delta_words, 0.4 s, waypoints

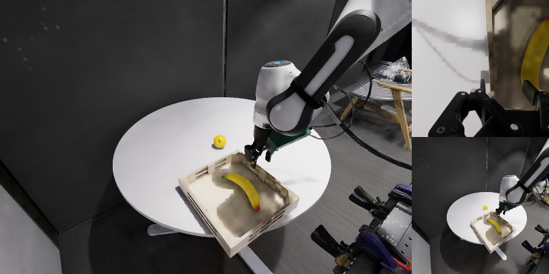R 177 492 534, 0 100 1, -88 1 -47, 59. Camera 588, -2 57 82, 100 4 0

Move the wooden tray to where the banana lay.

R right 24 up 8 away 2 tipnear 1 ccw 5 open 1
